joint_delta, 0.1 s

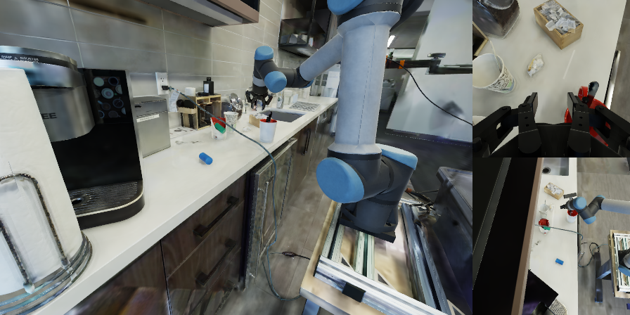R joints -216 -79 108 -152 -105 29, 556 -315 177, 26 -52 -81, -93 -37 -6, 43. Camera 108 650 334, 46 -79 -40, -85 -52 5

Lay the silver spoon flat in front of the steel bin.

R472442561544499497504
